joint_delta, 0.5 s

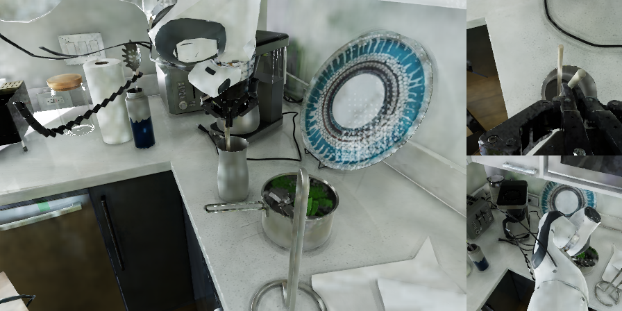R joints 3 6 -21 -105 32 119 101, 640 -96 226, 31 34 -89, 73 -68 -1, 5. Camera 142 -562 545, 63 57 -52, 66 -75 -2

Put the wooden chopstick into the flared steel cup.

R503488504451514551465495
